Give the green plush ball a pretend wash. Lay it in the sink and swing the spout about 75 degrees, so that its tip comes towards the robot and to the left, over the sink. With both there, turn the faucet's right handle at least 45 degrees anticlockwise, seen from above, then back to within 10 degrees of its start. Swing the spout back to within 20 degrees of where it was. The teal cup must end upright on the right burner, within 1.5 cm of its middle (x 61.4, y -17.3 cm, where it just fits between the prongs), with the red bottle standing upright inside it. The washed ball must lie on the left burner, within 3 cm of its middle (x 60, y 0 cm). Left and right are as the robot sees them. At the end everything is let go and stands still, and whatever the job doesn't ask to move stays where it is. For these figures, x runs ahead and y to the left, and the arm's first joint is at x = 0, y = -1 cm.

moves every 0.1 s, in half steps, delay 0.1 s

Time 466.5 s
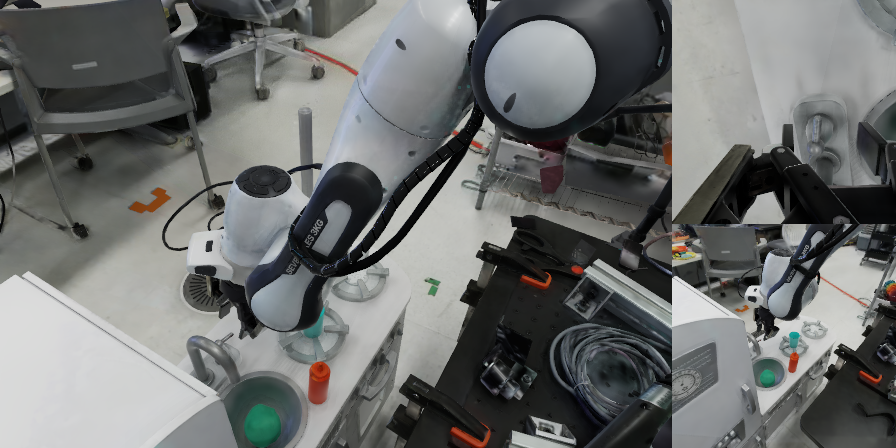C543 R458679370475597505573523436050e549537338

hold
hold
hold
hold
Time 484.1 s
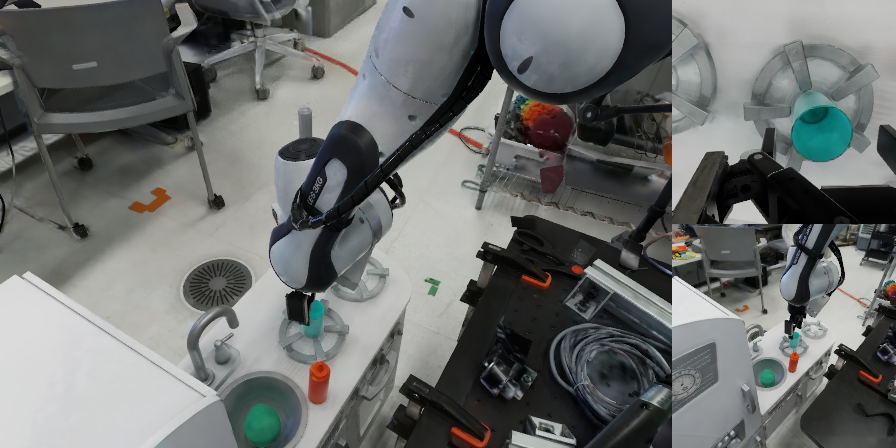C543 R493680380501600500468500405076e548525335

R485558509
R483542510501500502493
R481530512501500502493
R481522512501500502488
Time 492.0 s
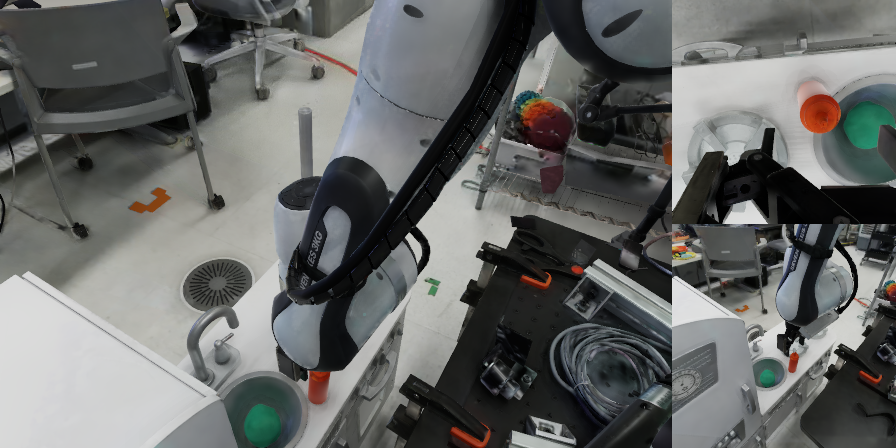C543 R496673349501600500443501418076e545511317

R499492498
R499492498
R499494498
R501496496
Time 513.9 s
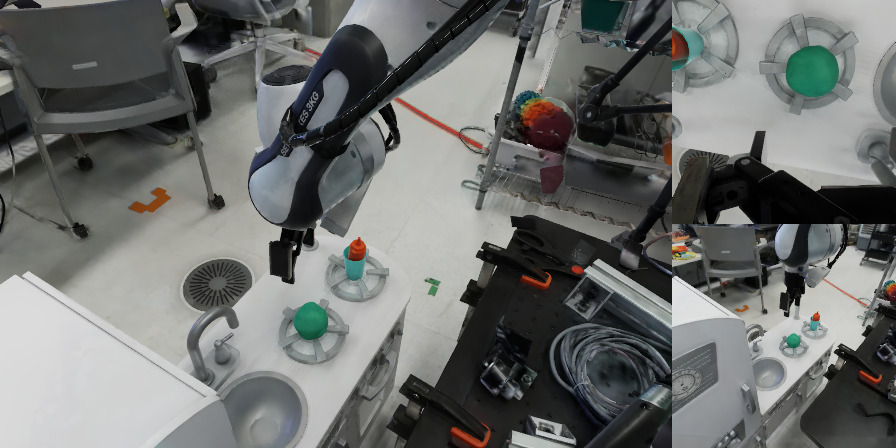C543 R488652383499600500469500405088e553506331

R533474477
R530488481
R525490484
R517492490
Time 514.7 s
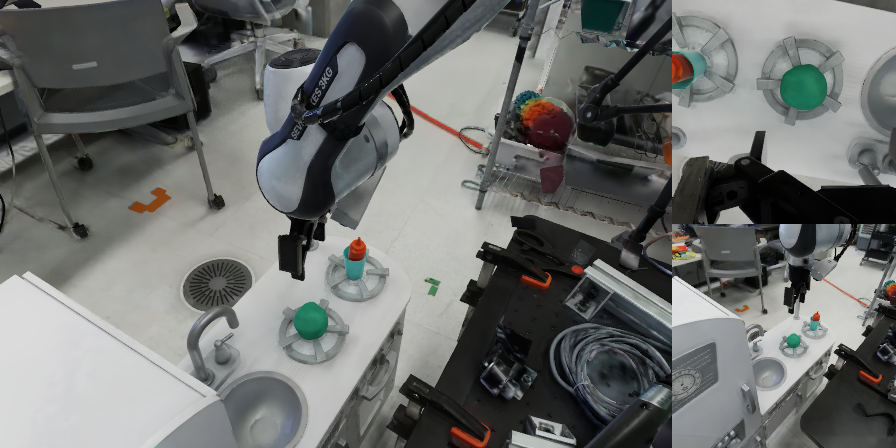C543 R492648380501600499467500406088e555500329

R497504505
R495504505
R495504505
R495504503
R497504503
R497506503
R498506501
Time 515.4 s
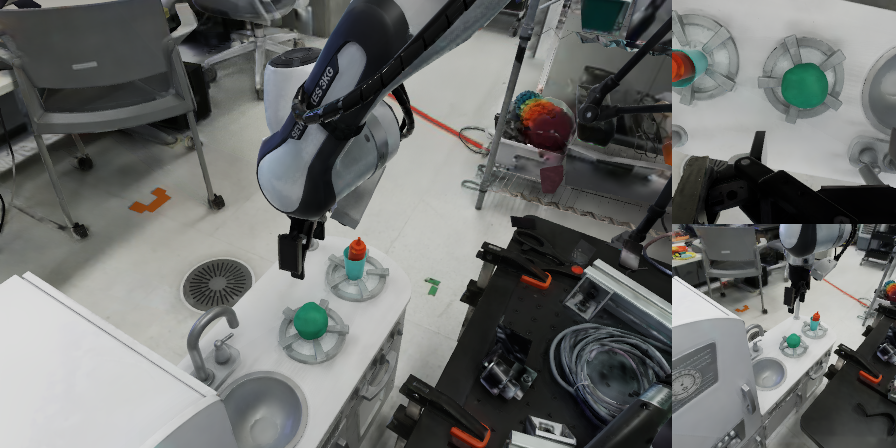C543 R492648380501600500468500405088e555500329

R498506501
R498506501
R498504501
R498504501
R498502501
R496500501
R496500501
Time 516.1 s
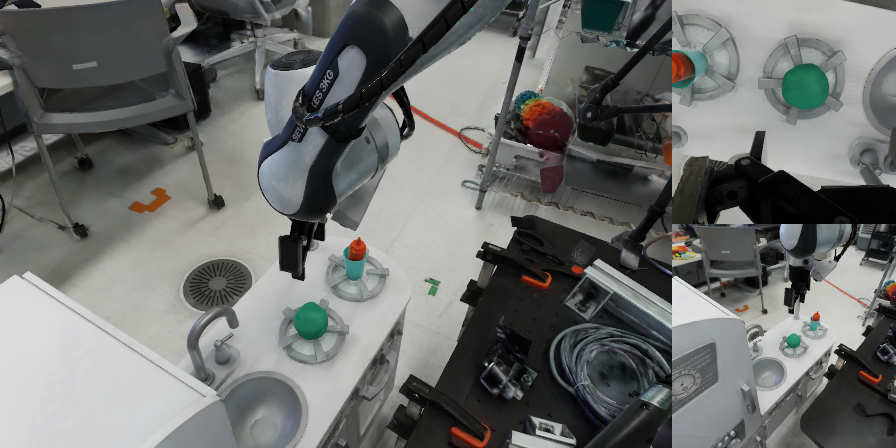C543 R492648380501600500467500405088e555500329

R496500501
hold
hold
hold
hold
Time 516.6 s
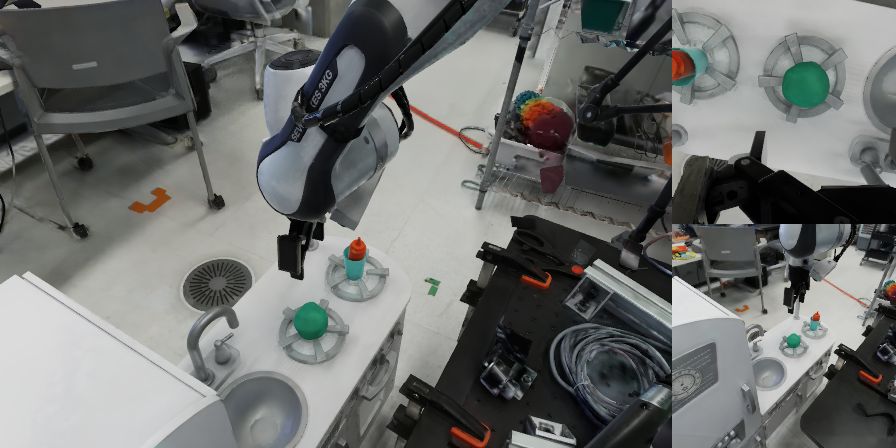C543 R492648380500600500467501405088e555500329

hold
hold
hold
hold
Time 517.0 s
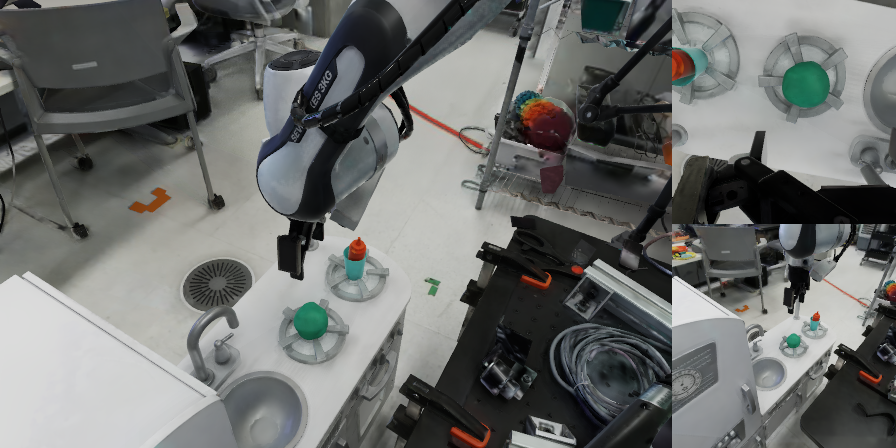C543 R492649380500600500467501405088e555500329

hold
hold
hold
hold
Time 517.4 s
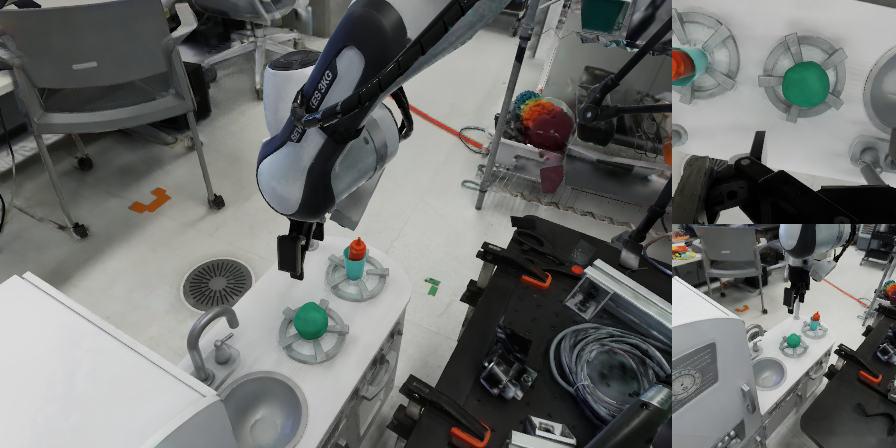C543 R492649380500600500467501405088e555500329

hold
hold
hold
hold
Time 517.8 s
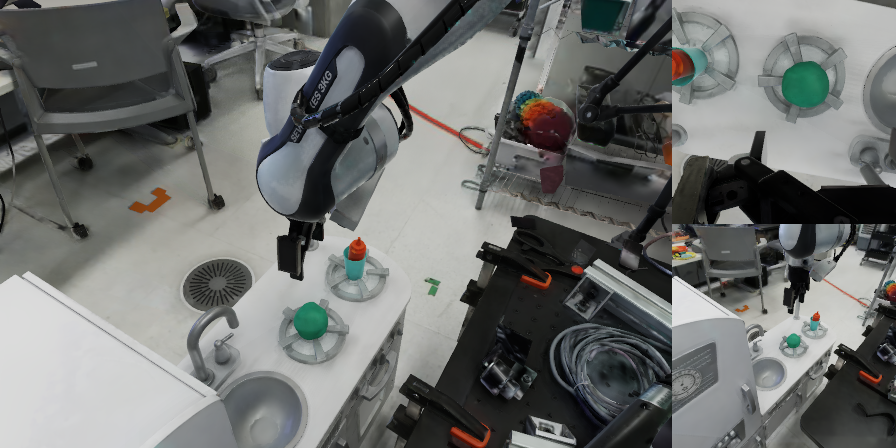C543 R492649380500600500467500405088e555500329

done
